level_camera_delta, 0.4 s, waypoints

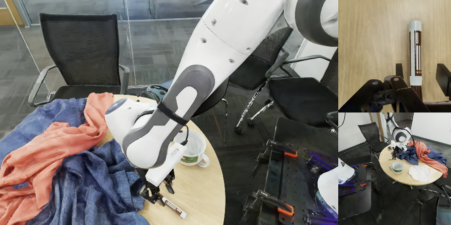R -1 677 298, 37 88 -29, -60 -1 -80, 45. Camera 723, 1 71 71, 100 -1 0

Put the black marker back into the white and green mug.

R508531493501499500501
